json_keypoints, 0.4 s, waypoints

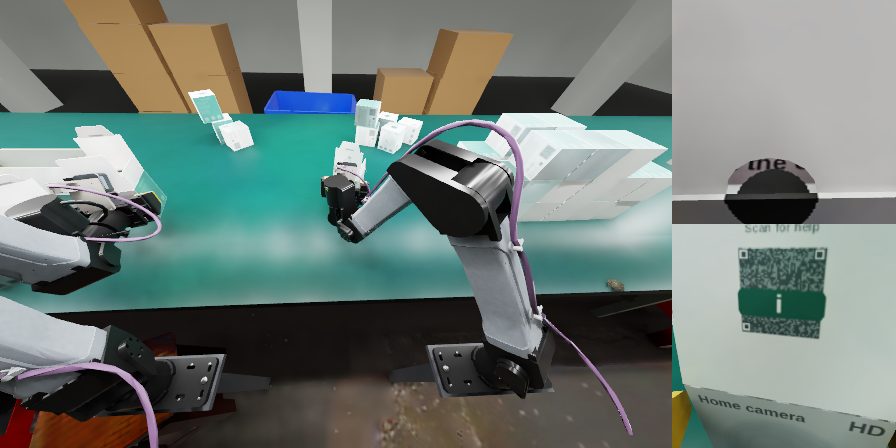R 495 -64 83, 98 -18 -11, -18 -98 -2, 93. L 371 510 127, 95 29 -13, 29 -96 -2, 81. Camera -12 -5 466, 64 -4 -76, -4 -100 2
{"right": {"points": [377.5, -42.8, 95.8, 505.1, -8.9, 84.1, 484.8, -119.5, 82.1]}, "left": {"points": [256.9, 474.6, 143.0, 385.3, 461.6, 125.8, 355.8, 557.8, 128.2]}}

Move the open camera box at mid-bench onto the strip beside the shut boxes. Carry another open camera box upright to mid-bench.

{"right": {"points": [392.4, -37.4, 85.9, 522.1, -17.0, 67.1, 490.2, -125.4, 68.9]}, "left": {"points": [256.9, 474.5, 143.0, 384.4, 464.2, 126.0, 356.6, 555.2, 128.4]}}
